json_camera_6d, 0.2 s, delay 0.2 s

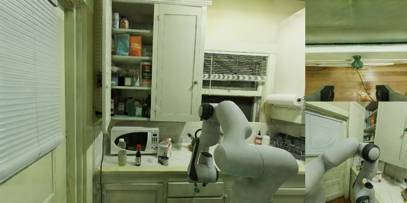R 355 628 920, -5 95 31, 100 4 5, 52. Camera 600, 4 -100 -6
{"arm": {"position": [0.355, 0.628, 0.920], "rotation": [-0.036, -0.313, 0.949, 0.998, 0.035, 0.050], "gripper": 0.052}}

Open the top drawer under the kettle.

{"arm": {"position": [0.356, 0.639, 0.925], "rotation": [-0.037, -0.316, 0.948, 0.998, 0.033, 0.050], "gripper": 0.052}}
